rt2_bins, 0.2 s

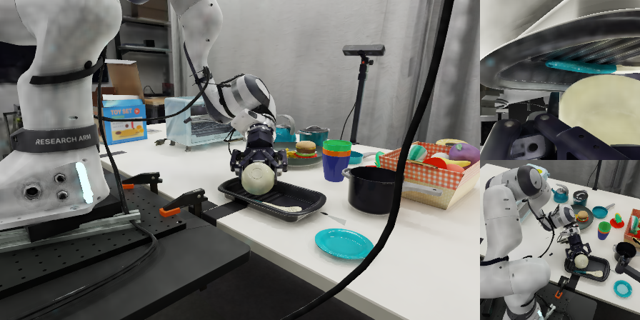R 362 -149 46, -65 -58 -49, 65 -76 3, 82. Camera -133 -615 296, 66 70 -28, 73 -68 0

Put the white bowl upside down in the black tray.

0 128 128 124 128 128 128 134
